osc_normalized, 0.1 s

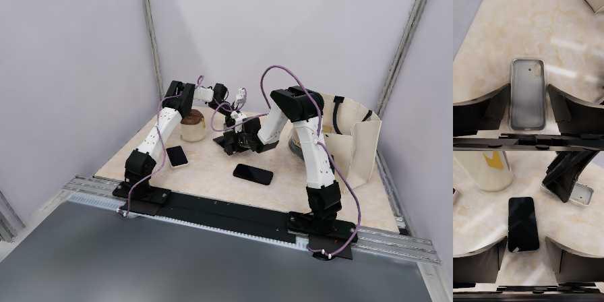R 368 51 22, 65 64 -41, 70 -71 0, 86. L 565 65 21, 22 -83 -52, -96 -27 3, 85. Camera -570 -147 668, 79 20 -57, 24 -97 0

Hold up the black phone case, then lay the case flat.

[0.006, 0.005, 0.079, 0.028, -0.021, -0.003, -1.00, 0.007, -0.007, 0.183, -0.023, -0.079, -0.002, -1.00]
